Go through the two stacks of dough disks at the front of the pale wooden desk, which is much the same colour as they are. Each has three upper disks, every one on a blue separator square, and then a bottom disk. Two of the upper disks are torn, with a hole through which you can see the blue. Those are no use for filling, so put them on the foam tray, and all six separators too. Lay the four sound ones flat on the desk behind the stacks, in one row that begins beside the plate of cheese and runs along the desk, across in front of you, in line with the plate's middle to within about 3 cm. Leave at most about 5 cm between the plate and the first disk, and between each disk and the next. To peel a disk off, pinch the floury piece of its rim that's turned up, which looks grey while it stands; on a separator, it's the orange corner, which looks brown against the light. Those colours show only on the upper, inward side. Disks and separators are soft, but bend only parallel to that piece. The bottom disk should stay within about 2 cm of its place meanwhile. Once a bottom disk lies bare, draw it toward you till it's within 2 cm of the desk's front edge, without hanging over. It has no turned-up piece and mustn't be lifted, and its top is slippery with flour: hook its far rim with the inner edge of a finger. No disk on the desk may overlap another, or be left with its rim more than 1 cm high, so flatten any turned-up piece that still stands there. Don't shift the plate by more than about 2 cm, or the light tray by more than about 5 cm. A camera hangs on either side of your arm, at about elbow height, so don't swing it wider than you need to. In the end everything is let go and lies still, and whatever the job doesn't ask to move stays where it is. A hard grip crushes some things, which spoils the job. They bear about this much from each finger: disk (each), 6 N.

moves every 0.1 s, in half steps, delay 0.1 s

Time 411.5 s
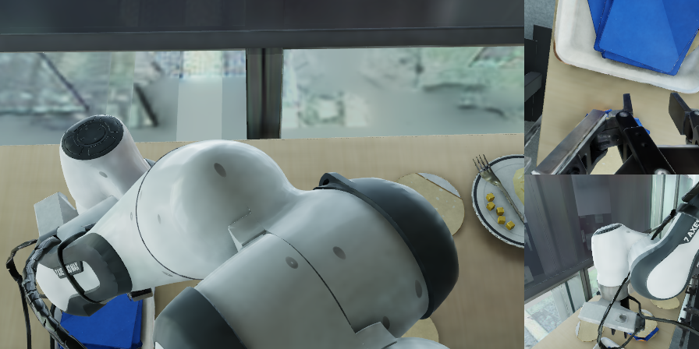C557 R456776379502600498471503596040e507633309

R564500477505534504500
R570500476505536504500
R576500476505540504500
R565500480505534504500
R569500481505536504500
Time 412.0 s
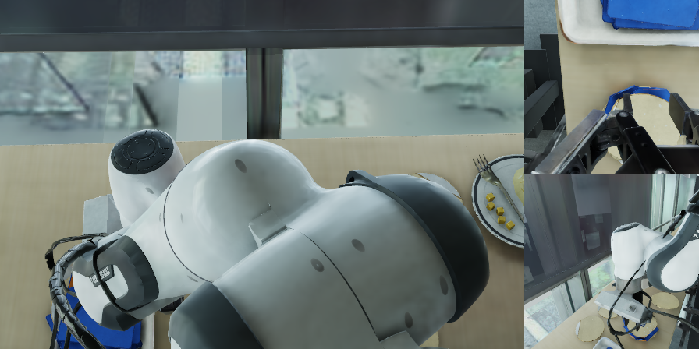C557 R469778375502600497494503600040e510628307

R566500481505536504500
R562500483506534502500
R544498489508524503500
R536496490508520503500
R529496492506520505500
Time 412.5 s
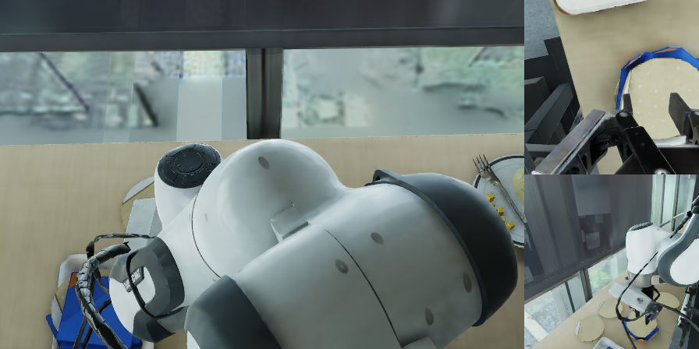C557 R481779372502600497513503599040e513625306

R529496495505518504500
R527494498506516502500
R524494501506514502500
R520494501506512502500
R517496501508512503500
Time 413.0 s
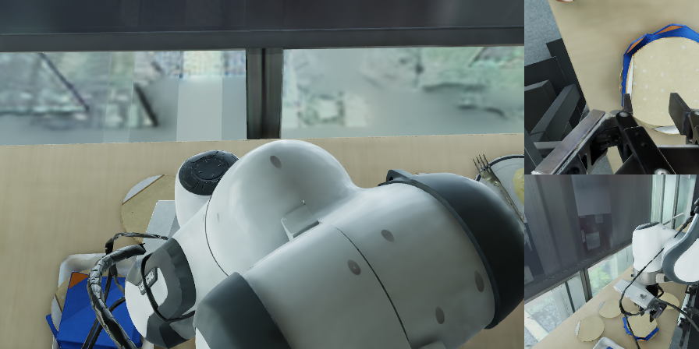C557 R486779370502600497522503598040e515623306

R519496502508512503500
R516496502506512502500
R512496504506508502500
R505494507506506502500
R501494508508504503500
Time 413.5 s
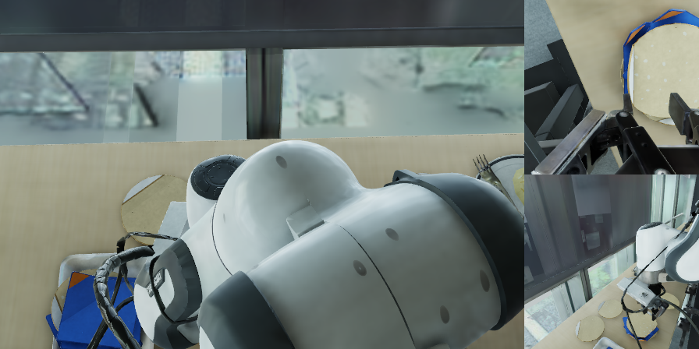C557 R489780368502600497527503596040e515623305

R501494508508502503500
R501494508506502502500
R501494506
R499496504
hold
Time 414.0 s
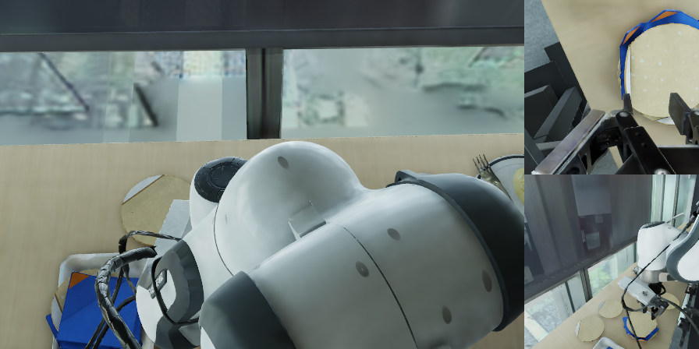C557 R490779369501600499528501596040e516622305

hold
hold
hold
R498528493500498500500
R498552486500496500500
R497552488
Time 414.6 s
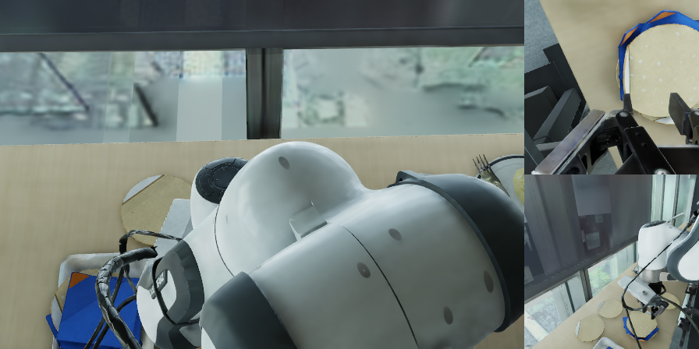C557 R490779369500600500529500596040e516623305

R493566487499494502500
R490568490499492502500
R488566493499492502500
R490562497499492502500
R489556504499494502500
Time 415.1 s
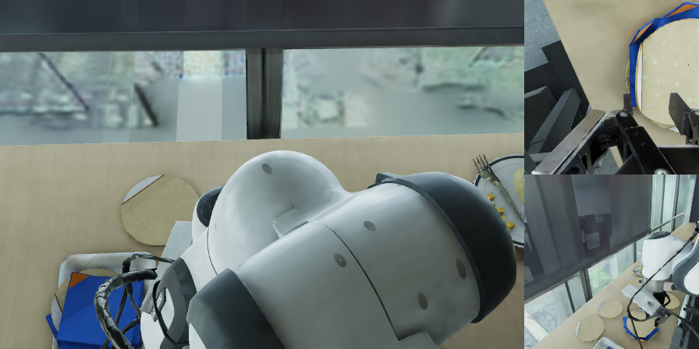C557 R490787366501600500528500596040e513627308

R488548508499494502500
R488540511498494503500
R487538513499494504500
R487538513499494504500
R488538511
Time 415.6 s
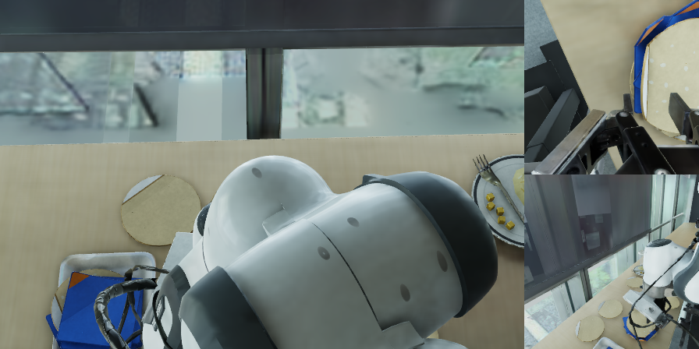C557 R490792365501600500527499596040e512630310

R488540511
R488536511
R487530510
R487526510
R488522508
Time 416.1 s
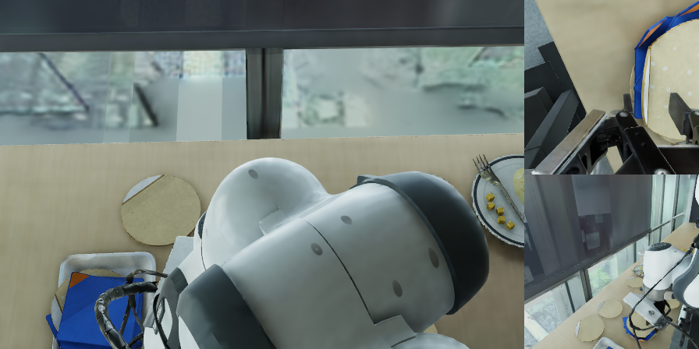C557 R490795365501600501527499596040e511633312

R488520508
R490520510
R493518509
R495514506
R498510503
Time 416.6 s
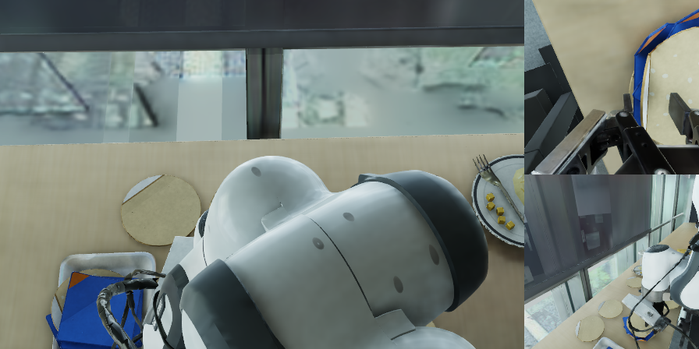C557 R489797366500600500525500597040e511634313

R497504500
hold
R498496499
R501494498
R501494498
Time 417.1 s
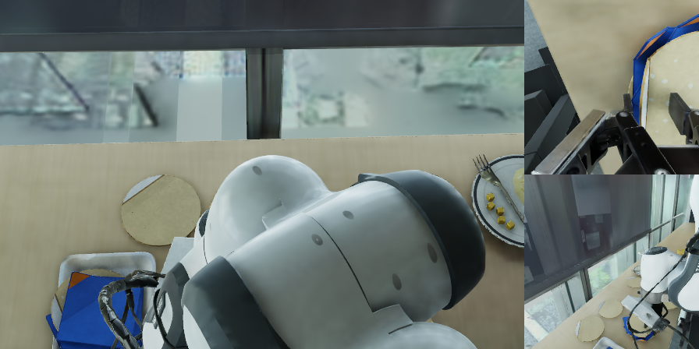C557 R489798367499600500525500597040e511636314

R501496498
R501496498
R501496498
R501496498
R501496498
R501496498
R501496498
R501496498
R501496498
R502496497
R502496497
R502498497
R504498495
R502498497
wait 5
R502502501498502499463
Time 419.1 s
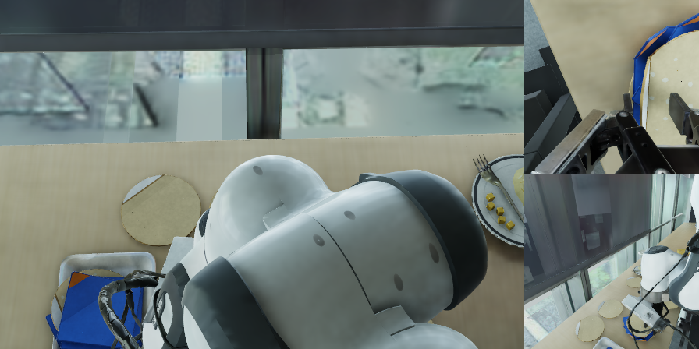C557 R489798366499600500525500597040e512635314

R500502500498502499463
R500502500498502499465
R498502499498500499475
R498502499498500499484
R500502500500502500494
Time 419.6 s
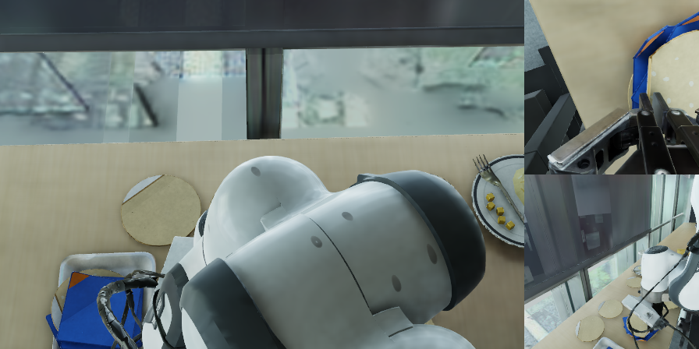C557 R489797366500600500525500597006e511635314

hold
hold
hold
hold
hold
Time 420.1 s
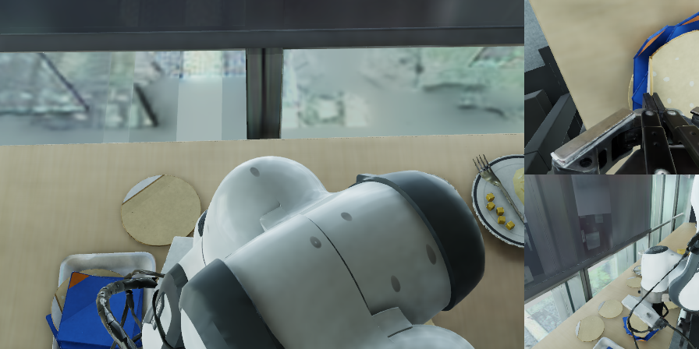C557 R489797366500600500525500597003e511635314

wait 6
R501480506
R504460511
R504460511
R502466507
R500476500
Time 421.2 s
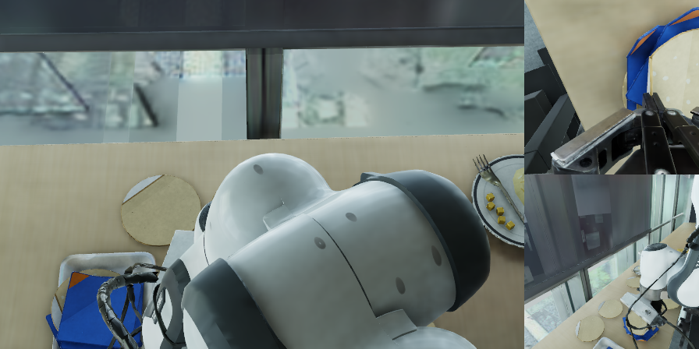C557 R489795368500600500526500597003e512634313

R501486496
R503490492
R503490492
R502490494
R501490496
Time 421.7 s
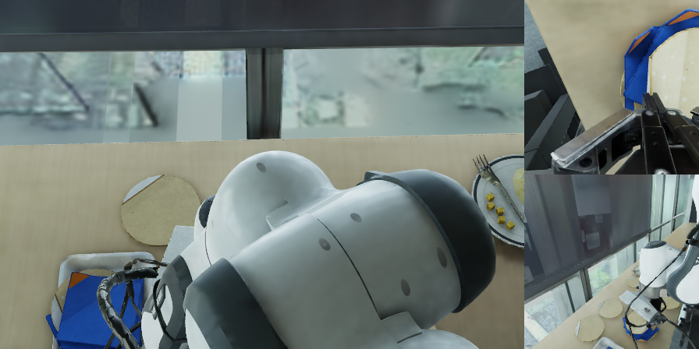C557 R489794368500600500526500597003e512632312

R501492498
hold
hold
hold
hold
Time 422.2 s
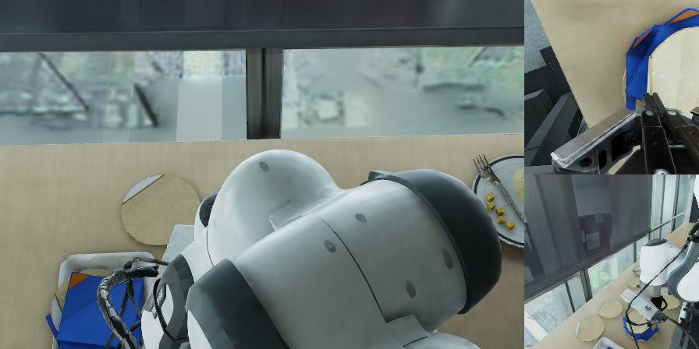C557 R489792368500600500526500596003e513631312

hold
hold
hold
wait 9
R501482506
R503462512
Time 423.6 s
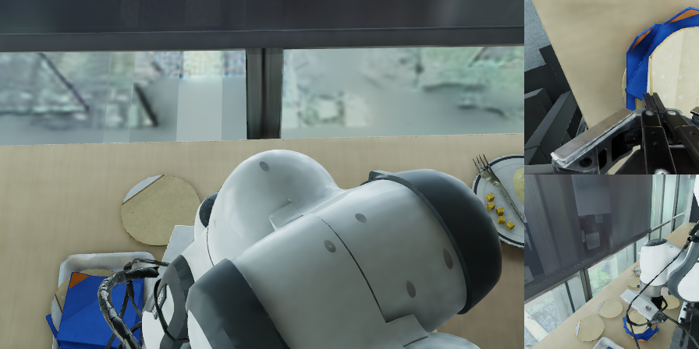C557 R490792368500600500525500597003e513631312

R501462511
R499466507
R498478503
R498486499
R498492496
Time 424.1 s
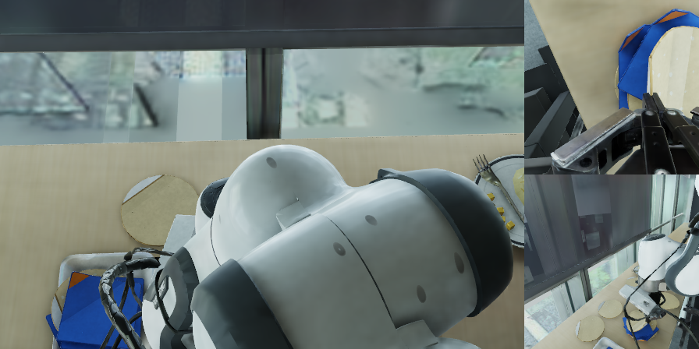C557 R490788370500600500526500597003e514629310

R498492496
R500492497
R500492497
R500494497
R501498496
